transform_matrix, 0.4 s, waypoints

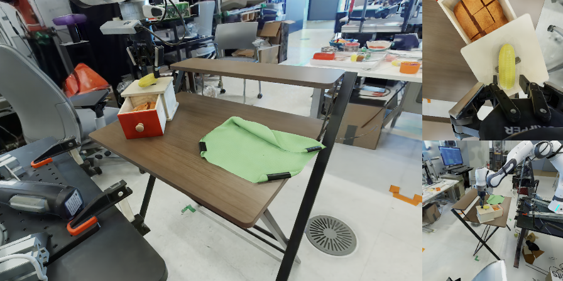R 670 285 141, 0 1 -100, -30 95 1, 49. Camera 295 -458 342, 54 66 -52, 73 -68 -10
matrix: -0.952 -0.305 0.004 0.670 -0.305 0.952 0.011 0.285 -0.007 0.009 -1.000 0.141; gripper: 0.049

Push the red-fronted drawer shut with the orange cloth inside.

matrix: -0.888 -0.455 0.063 0.625 -0.450 0.889 0.081 0.239 -0.093 0.043 -0.995 0.170; gripper: 0.048
